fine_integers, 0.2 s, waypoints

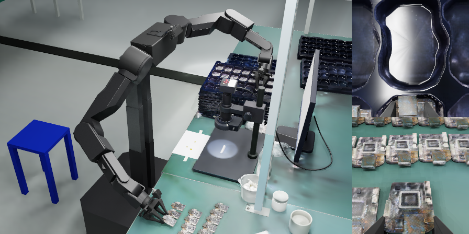R 430 -558 18, 86 -1 -51, -1 -100 1, 37. L 547 355 168, 6 -51 -86, -100 -8 -1, 22. Base. Camera 964 -1566 1295, -36 74 -56, 90 43 0
42991,-55772,1772,27232,-83,15422,3657,54653,35502,16812,20067,-18506,5694,2201,0,0,0

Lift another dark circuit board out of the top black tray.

42972,-55766,1760,27233,-83,15421,5178,54562,35497,16567,20077,-18471,5598,646,-2,-1,3
